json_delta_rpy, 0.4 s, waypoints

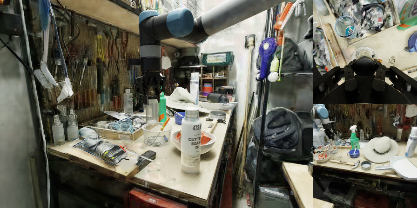R 624 -39 161, 1 -1 -100, -35 -94 0, 45. Camera 327 495 257, 45 -87 -18, -89 -46 -2

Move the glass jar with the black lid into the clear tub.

{"arm": {"position": {"x": -1.4, "y": 1.1, "z": -52.6}, "rotation": {"roll": 0.1, "pitch": 0.3, "yaw": 0.1}, "grip": 0.06}}
